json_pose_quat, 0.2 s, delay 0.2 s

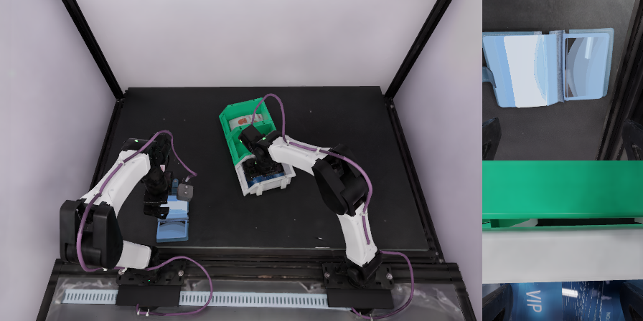R 338 -29 35, 19 5 -98, 29 -96 1, 75. L 187 273 115, -15 0 -99, -99 -6 15, 86. Camera -170 11 970, 51 3 -86, 2 -100 -2
{"right": {"position": [0.338, -0.029, 0.035], "rotation": [0.009, -0.984, -0.148, -0.098], "gripper": 0.075}, "left": {"position": [0.187, 0.273, 0.115], "rotation": [0.053, 0.727, -0.683, -0.053], "gripper": 0.086}}

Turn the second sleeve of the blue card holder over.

{"right": {"position": [0.338, -0.029, 0.036], "rotation": [0.009, -0.985, -0.145, -0.095], "gripper": 0.066}, "left": {"rotation": [0.052, 0.727, -0.683, -0.053], "gripper": 0.087}}
